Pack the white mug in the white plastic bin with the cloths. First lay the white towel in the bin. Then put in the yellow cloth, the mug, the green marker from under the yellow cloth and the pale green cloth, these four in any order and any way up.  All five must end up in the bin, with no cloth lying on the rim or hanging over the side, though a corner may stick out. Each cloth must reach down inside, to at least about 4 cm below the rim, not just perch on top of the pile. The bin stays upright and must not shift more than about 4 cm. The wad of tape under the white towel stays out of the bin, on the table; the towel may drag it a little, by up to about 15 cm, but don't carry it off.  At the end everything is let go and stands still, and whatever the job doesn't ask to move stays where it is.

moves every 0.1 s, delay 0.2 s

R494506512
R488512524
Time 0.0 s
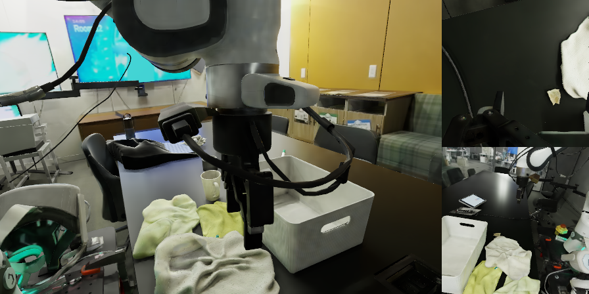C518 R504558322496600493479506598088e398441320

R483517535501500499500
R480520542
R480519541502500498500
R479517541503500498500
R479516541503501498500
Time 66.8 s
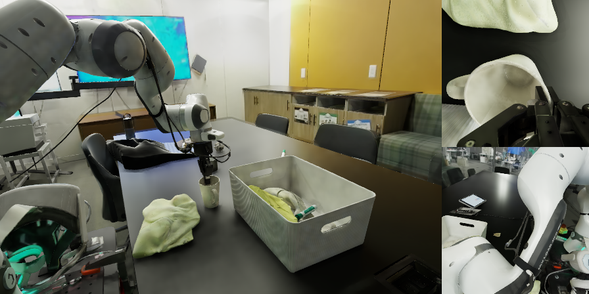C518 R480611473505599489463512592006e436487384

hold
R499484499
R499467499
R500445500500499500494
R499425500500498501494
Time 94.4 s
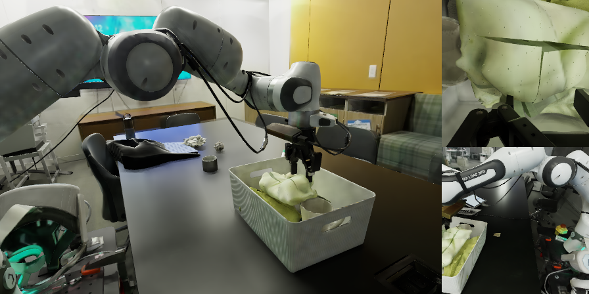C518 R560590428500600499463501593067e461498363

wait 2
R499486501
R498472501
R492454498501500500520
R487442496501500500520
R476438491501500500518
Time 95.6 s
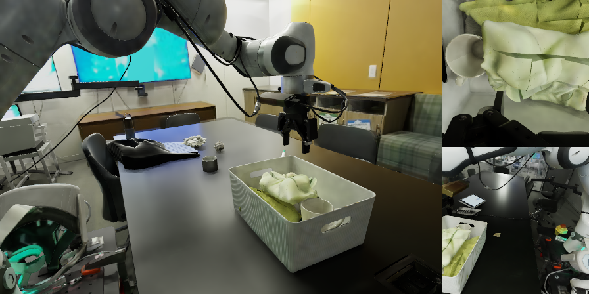C518 R553564425500600500462500593087e454479359

R489500496
R497505501
R502505503502502498500
R504503504502502498500
R503500504
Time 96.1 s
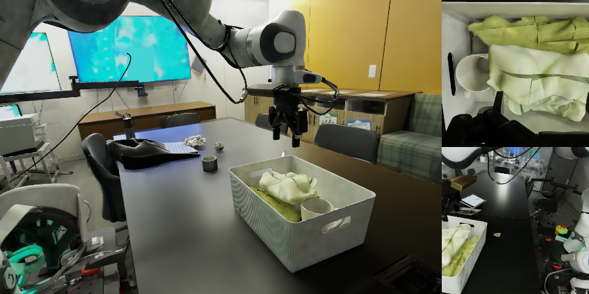C518 R545560422499600498462501593087e448470356

R502497503
R501496503
R501497501
hold
hold
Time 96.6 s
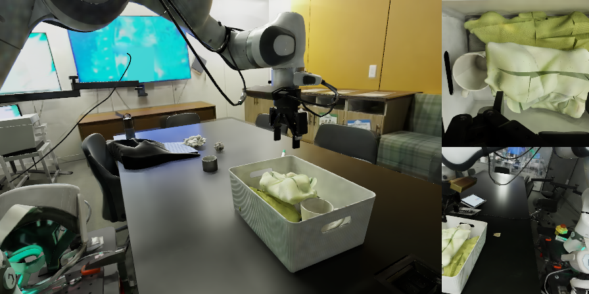C518 R546560423500600500464500593087e448470355

hold
hold
hold
hold
hold
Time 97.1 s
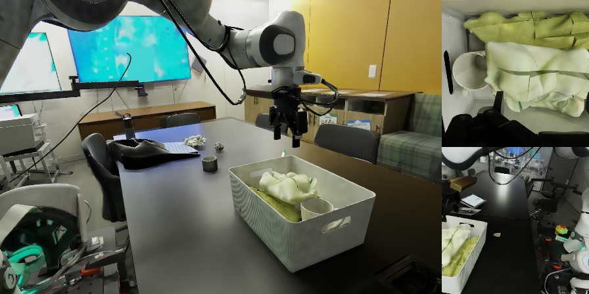C518 R546560423500600500464500593087e448470355

hold
hold
hold
hold
hold
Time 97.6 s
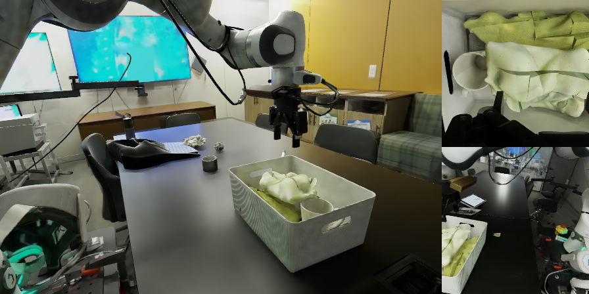C518 R546560423500600500464500593087e448470355

hold
hold
hold
hold
hold
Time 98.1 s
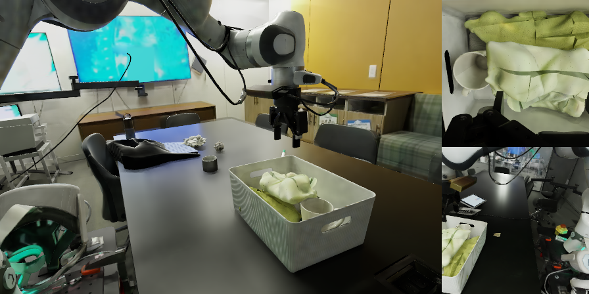C518 R546560423500600500464500593087e448470355

done
